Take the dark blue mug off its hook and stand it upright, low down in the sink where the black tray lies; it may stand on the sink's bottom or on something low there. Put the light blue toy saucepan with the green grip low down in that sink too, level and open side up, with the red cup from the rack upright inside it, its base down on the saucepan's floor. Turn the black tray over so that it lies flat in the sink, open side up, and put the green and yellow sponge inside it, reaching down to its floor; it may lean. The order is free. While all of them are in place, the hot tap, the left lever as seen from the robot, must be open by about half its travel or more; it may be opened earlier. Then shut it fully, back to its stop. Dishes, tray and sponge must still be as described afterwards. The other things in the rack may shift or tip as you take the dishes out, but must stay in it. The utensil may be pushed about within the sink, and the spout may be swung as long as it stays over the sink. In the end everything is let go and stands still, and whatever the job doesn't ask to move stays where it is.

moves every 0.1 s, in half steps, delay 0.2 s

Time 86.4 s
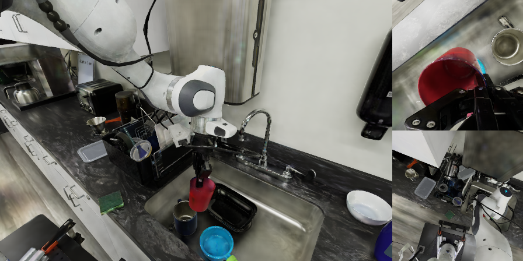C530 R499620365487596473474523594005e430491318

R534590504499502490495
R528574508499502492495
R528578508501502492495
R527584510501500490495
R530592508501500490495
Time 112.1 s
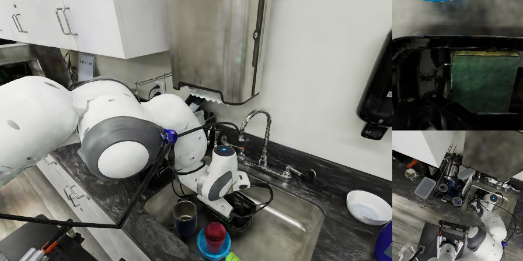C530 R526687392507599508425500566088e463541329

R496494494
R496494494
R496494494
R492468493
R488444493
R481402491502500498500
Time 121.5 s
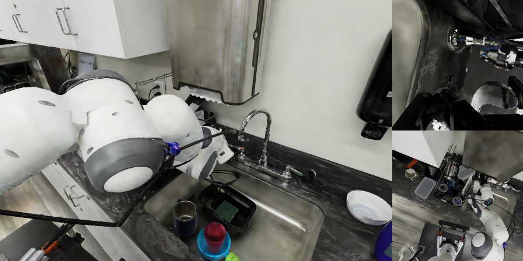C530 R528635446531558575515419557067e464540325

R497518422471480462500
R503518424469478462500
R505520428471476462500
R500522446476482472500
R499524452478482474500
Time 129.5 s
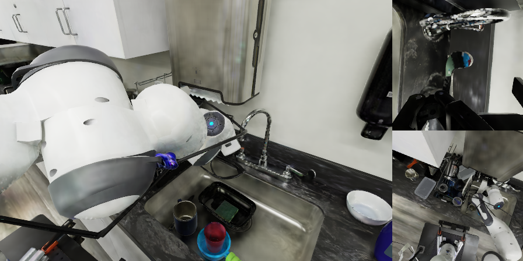C530 R531617437525558577534420550078e466531306

R465496450
R471494458
R474492464
R476492466
R478492466
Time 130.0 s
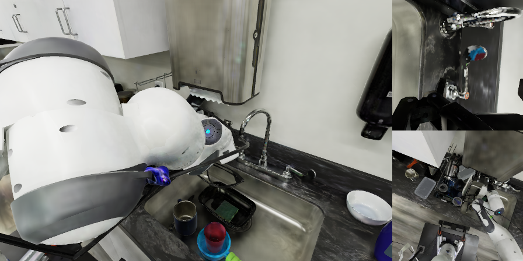C530 R528618428524559577534420550088e466529298

R478492464
R480492469
R482492475
R483492481
R485492485
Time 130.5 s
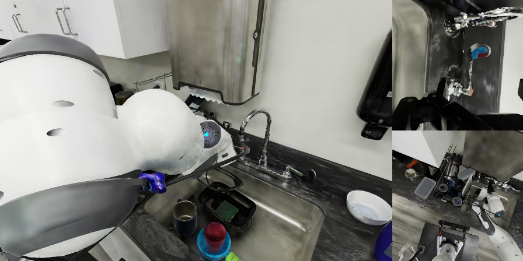C530 R526618425524559577534420550088e465528295

R485492485
R487494485
R493498487
R499500490
R502502494
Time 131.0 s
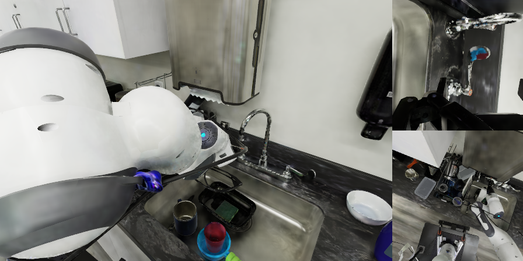C530 R524617424525558577533420550088e465526294

hold
hold
R502502506
R500502506
R500502506
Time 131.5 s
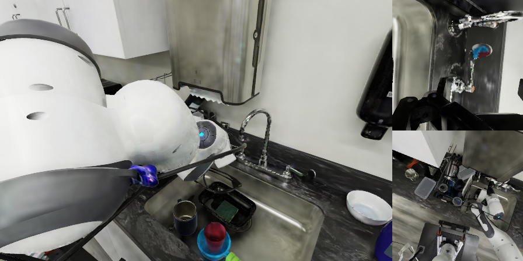C530 R524617422525559576533421551088e464524294

R502502506
R502500506
R502500504
R504500502
R504500502
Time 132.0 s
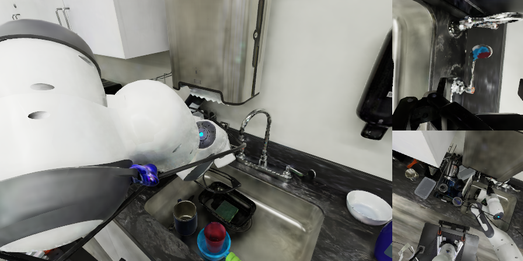C530 R524617422525559576534421551088e464524295

R504500502
R504500502
hold
hold
hold
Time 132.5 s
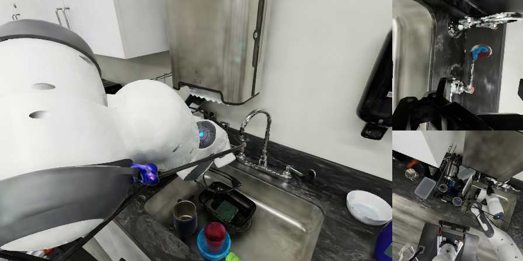C530 R524617422525559576533420551088e464524295

hold
hold
hold
hold
hold
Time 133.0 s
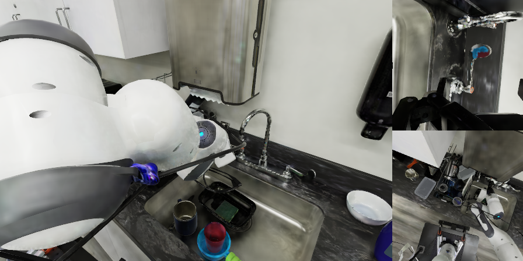C530 R524617422525559576533420551088e464524295

hold
hold
hold
hold
hold
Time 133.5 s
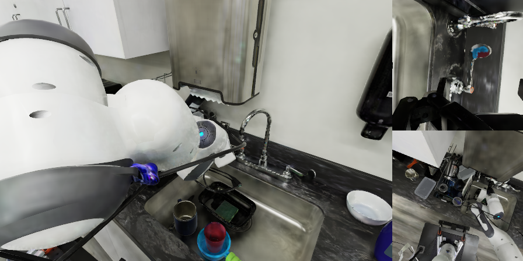C530 R524617422525559576533420551088e464524295

done
